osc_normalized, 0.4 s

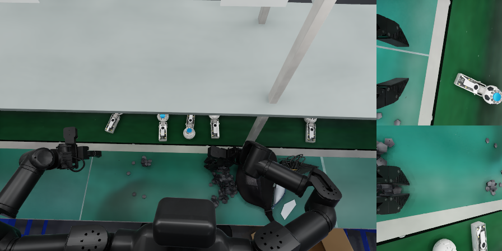R 388 -96 20, 1 51 -86, 100 -3 -1, 17. L 377 474 103, 25 5 -97, 17 -98 0, 66. Camera 38 -19 1224, 42 2 -91, 5 -100 0

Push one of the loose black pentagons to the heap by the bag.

[-0.003, 0.055, 0.136, 0.031, -0.005, -0.049, 0.31, 0.000, 0.000, 0.000, 0.000, 0.000, 0.000, -0.23]
